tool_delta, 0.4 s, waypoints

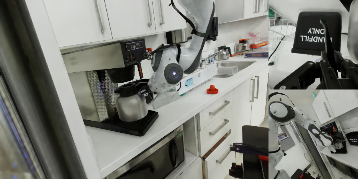R 30 255 774, -25 42 87, -94 10 -32, 16. Camera 418, -5 29 96, 98 18 0

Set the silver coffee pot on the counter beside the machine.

R510400502545505520484
